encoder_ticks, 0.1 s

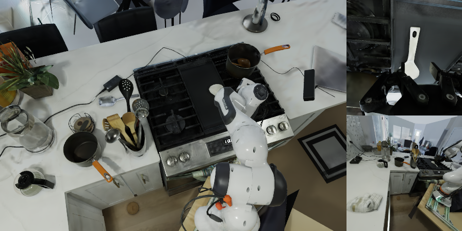R joints -60 0 -9 -129 30 148 -57, 254 -555 114, 38 -26 -89, 57 82 0, 55. Camera 138 176 1236, 25 -39 -89, -85 -53 0
1368,2043,1946,575,2392,3729,1397,55

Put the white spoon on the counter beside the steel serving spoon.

1362,2022,1939,555,2397,3731,1398,54
